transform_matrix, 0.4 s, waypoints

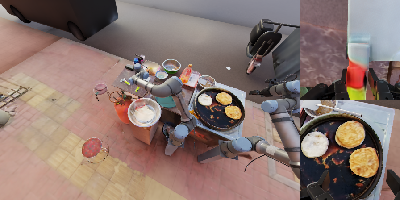R 373 -302 435, 47 1 -88, 2 -100 -1, 87. L 540 790 100, 0 -1 -100, -17 -99 1, 35. Camera -401 446 1224, 55 12 -83, 22 -98 0
right matrix: 0.881 0.016 0.473 0.373 0.011 -1.000 0.014 -0.302 0.473 -0.007 -0.881 0.435; gripper: 0.087
left matrix: 0.986 -0.169 -0.002 0.540 -0.169 -0.986 -0.006 0.790 -0.001 0.007 -1.000 0.100; gripper: 0.035

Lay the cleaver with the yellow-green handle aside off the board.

left matrix: 0.979 -0.203 -0.002 0.545 -0.203 -0.979 -0.006 0.814 -0.001 0.006 -1.000 0.034; gripper: 0.000
